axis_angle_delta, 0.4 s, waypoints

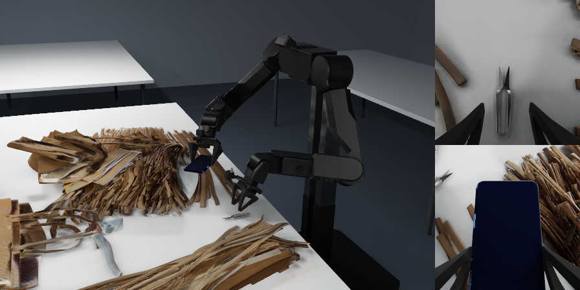R 440 11 127, 38 45 -81, 76 -65 -1, 82. L 392 264 49, 51 3 -86, 5 -100 0, 52. Camera 982 1691 839, -32 -88 -34, -94 34 0

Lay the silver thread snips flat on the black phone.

right gripper: 4.1
left position: -0.4 0.6 -3.3; rotation: 0.24 0.61 -0.76 1.3; gripper: 5.2
